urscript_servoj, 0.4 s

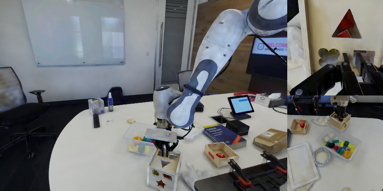R joints 32 31 7 -129 -14 153 90, 383 321 141, -7 -9 -99, 64 76 -12, 18. Camera -149 614 669, 89 -29 -34, -30 -95 2
servoj([0.5575, 0.5479, 0.1218, -2.2518, -0.2434, 2.6755, 1.5697])
rq_move(203)

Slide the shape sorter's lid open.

servoj([0.6434, 0.5459, 0.1334, -2.2861, -0.2369, 2.7136, 1.6631])
rq_move(204)
